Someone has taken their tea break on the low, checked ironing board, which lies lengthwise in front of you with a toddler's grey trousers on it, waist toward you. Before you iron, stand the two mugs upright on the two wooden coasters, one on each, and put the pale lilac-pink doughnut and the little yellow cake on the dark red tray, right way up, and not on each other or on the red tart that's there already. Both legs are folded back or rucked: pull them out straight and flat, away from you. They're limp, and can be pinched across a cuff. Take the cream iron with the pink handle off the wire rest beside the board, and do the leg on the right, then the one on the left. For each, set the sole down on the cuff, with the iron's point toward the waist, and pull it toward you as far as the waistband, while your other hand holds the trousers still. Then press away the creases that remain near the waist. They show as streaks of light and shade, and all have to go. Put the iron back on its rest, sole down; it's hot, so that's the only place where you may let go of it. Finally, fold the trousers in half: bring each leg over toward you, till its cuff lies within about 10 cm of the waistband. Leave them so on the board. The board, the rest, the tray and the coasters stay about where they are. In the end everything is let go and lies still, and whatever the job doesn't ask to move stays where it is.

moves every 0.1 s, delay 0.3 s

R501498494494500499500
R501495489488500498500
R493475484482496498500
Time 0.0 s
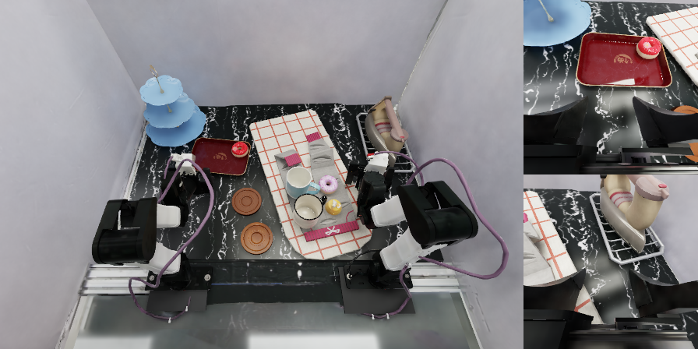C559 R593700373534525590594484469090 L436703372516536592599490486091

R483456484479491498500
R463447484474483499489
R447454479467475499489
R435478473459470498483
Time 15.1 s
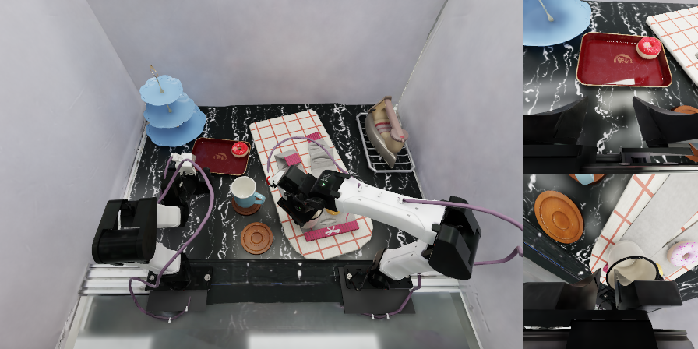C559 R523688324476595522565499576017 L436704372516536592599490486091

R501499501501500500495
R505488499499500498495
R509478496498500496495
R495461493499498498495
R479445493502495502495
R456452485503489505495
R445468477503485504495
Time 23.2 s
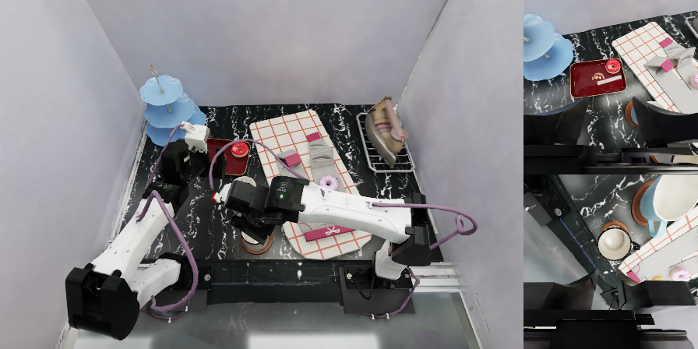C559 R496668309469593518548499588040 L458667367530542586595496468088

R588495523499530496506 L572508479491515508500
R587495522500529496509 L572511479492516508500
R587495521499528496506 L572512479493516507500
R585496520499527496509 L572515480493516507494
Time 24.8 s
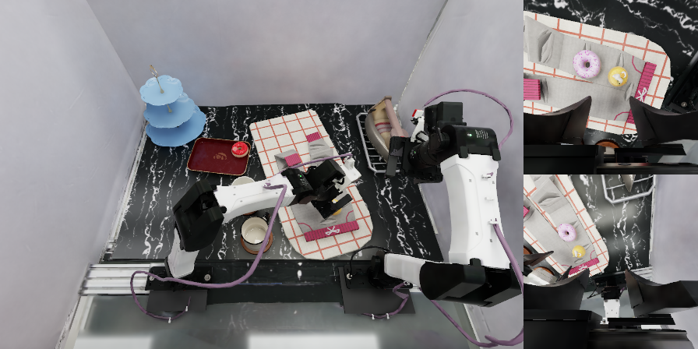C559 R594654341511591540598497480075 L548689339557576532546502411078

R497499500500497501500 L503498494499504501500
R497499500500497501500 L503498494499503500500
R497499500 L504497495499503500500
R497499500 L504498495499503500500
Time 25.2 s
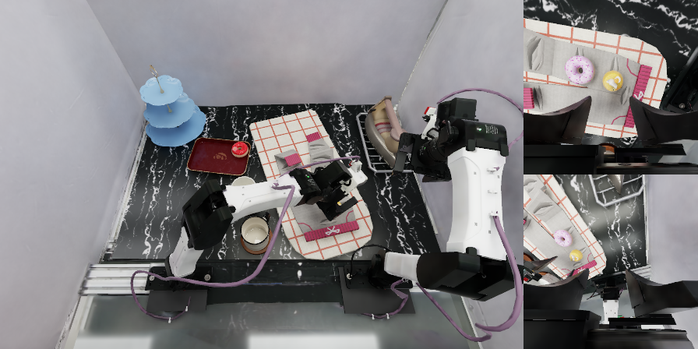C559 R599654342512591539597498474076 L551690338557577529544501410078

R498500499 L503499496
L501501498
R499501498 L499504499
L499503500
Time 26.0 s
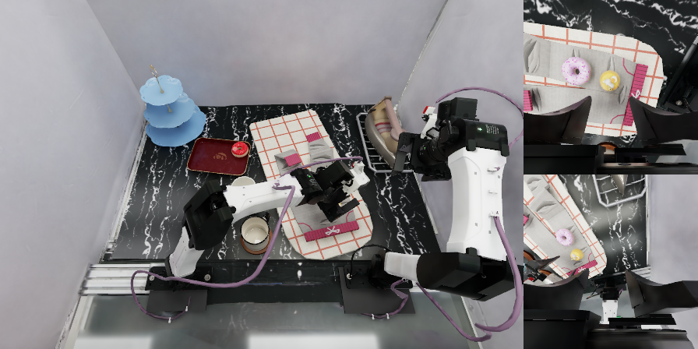C559 R598653342511591540597499477076 L552690337558577526541501409078

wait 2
L505504505501491499500
L510509508501482498500
L515520510501481498500
L519529511501483497500
L516530512501488498500
L512526513502491497500
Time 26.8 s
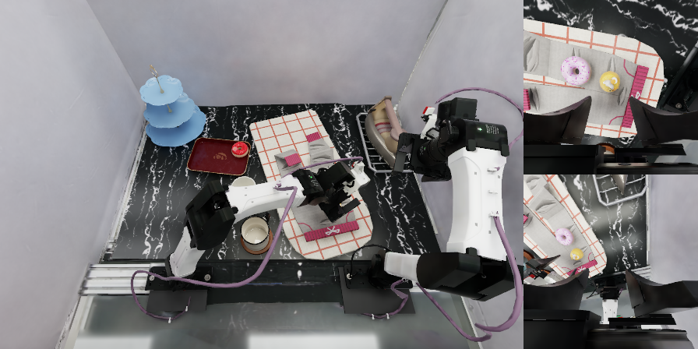C559 R598653342511591539597499477076 L553692337556578529545500411078

L509516512502493497500
L508509511503494496500
L506505509503495497500
L503503508502495498500
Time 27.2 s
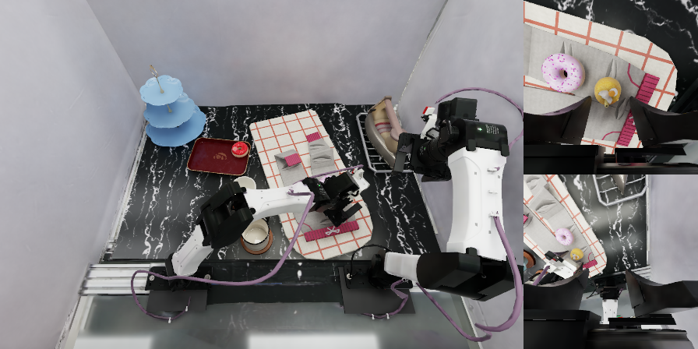C559 R598653342511591539597499477076 L557703338552579532552500415078

L501502507502495499500
L501501506502496498500
L501500506502496498500
L501500506502496498500
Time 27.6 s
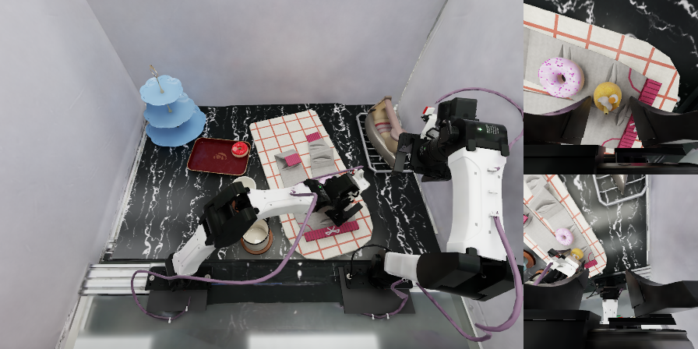C559 R598653342511591539597499477076 L558705339553578533553500415078

L500501505501496499500
L499502503
L498503501
L498503500
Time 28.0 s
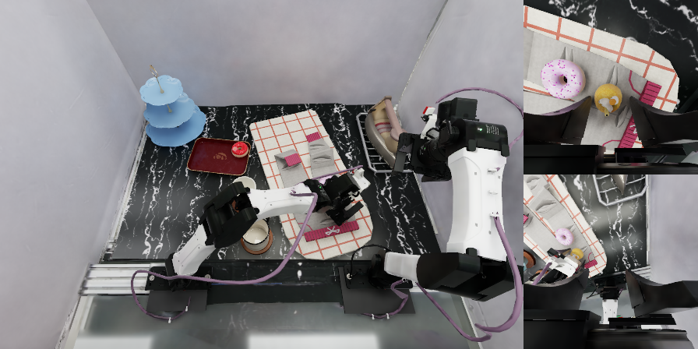C559 R598653342511591539597499477076 L559704340553577535554500416078

L498503500
L498503499
L498503499
L498503499
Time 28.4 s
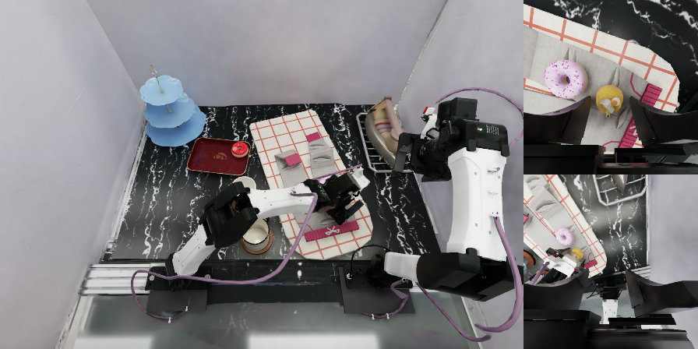C559 R598653342511591539597499477076 L559704340553576537556501417078

L498503499
L498502499
L498502499
hold
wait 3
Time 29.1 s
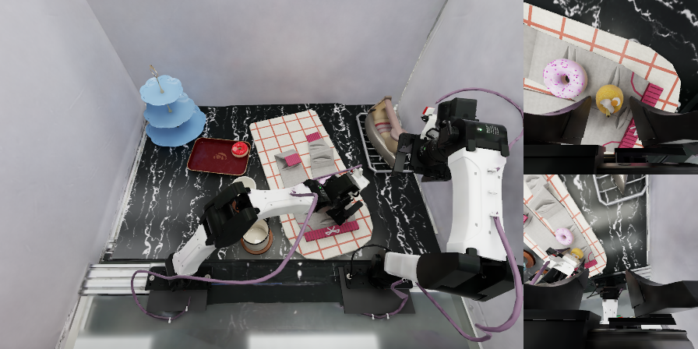C559 R598653342510591539597499477076 L559704340553577537557501418078

hold
L500499499500501500460
L500499499500501500460
L500500499500500500471
L501499500500500500490
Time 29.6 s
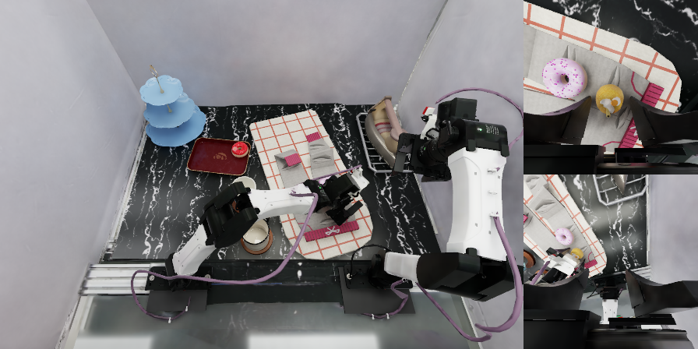C559 R598653342510591539597499477076 L558705340552577537557501417073

L501499500500500500490
L500499500500500500490
L495487497499500502490
L489474494498500504490
L480450498499498503490
L473427502500497500490
L459417516502492496490
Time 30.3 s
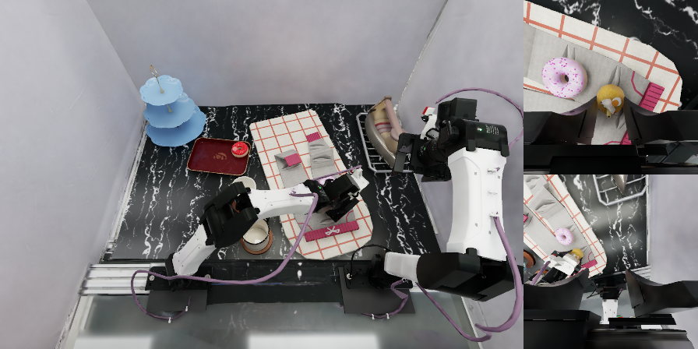C559 R598653342510591539597499477076 L558705340552577536557501418048

L449412530504488492490
L435427543505484492490
L423451546503482495490
L418474543500483499490
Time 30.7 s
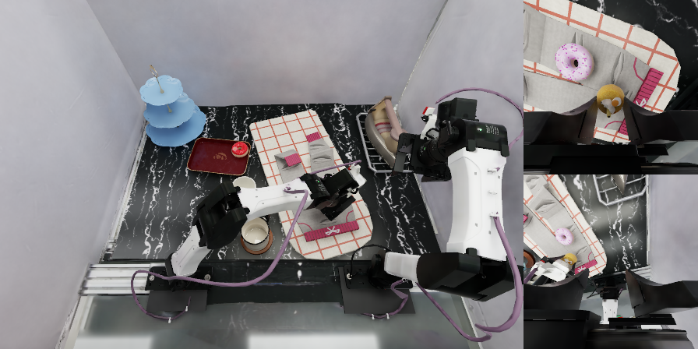C559 R598653342510591539597499477076 L550695339547581536558502418048

L421483539500484500490
L424483539500485499490
L426480538502486498490
L427480539503486497490
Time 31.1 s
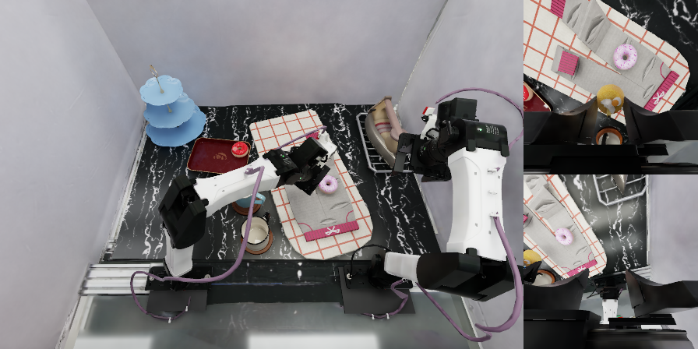C559 R598653342510591539597499477076 L529681355543578546572501431048

L428484539504486497490
L429490540504487497490
L430494541505487497490
L432498543506487497490
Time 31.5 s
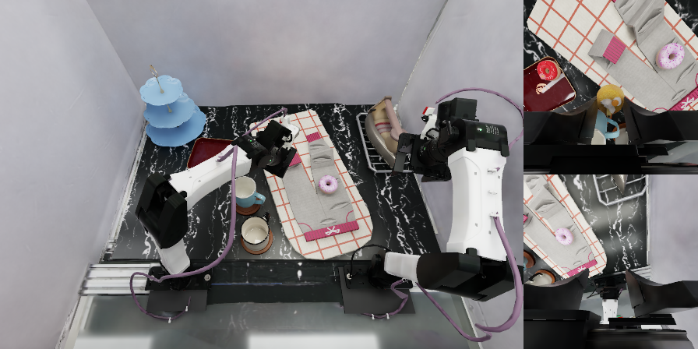C559 R598653342510591539597499477076 L505680368532579552584501446048

L433499543507487497490
L434502544507487497490
L435507544507488497490
L434514545506487498490
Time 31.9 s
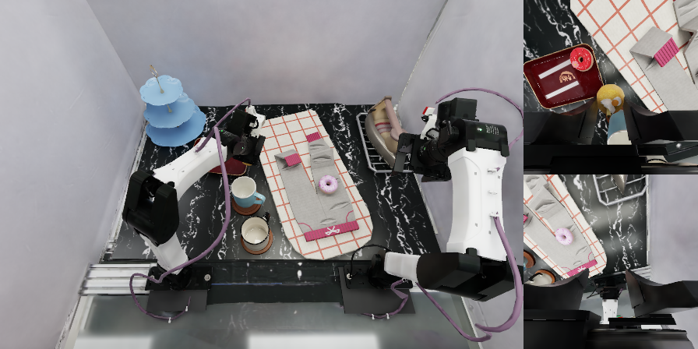C559 R598653342510591539597499477076 L481684381521580556593502463048

L434522545504487499490
L439528543504488499490
L444527542505489499490
L463527536507494499490
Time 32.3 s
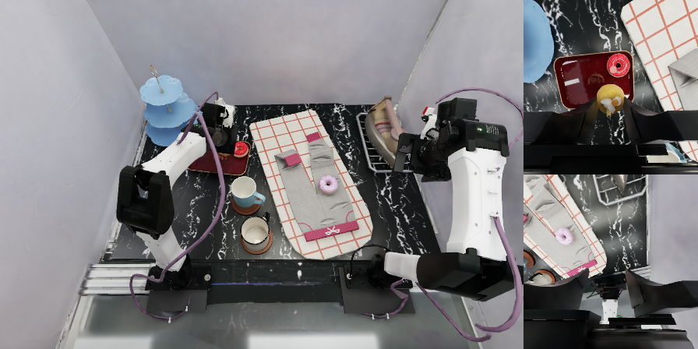C559 R598653342510591539597499477076 L459687393512577562598501480048

L479528530507497499490
L493525522507501499490
L500524514505502499490
L500518508503502499490
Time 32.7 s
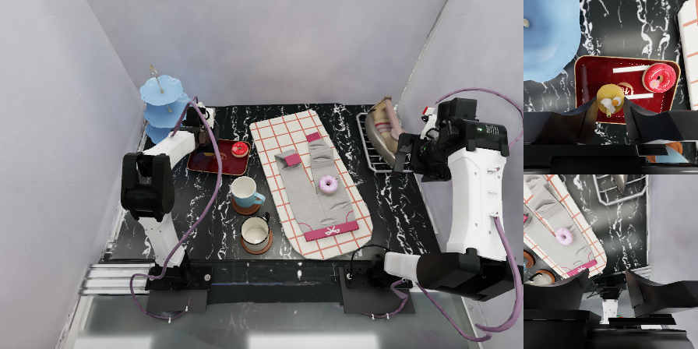C559 R598653342510591539597499477076 L442701402503579561600501494048

L500512507503502499490
L500504508504501499490
L499500507504501499490
L499499506503501499490
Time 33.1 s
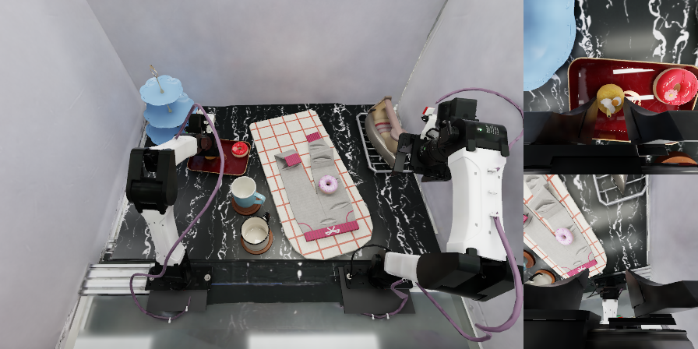C559 R598653342510591539597499477076 L441710404503579561600501494048

L499499505
L499499504
L499499504
L499499504
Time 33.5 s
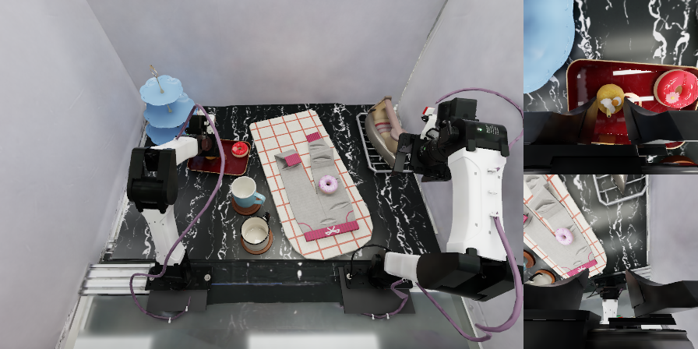C559 R598653342510591539597499477076 L441711405503578563600501494048

L498499503
L498500502
hold
hold
